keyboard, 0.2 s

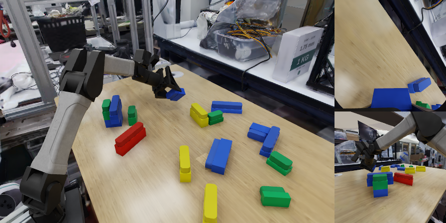R 10 448 809, 77 52 37, 63 -71 -31, 60. Camera 514, -3 55 83, 100 5 0

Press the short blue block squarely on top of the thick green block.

> a11 r6 s6 k6 q5 x41
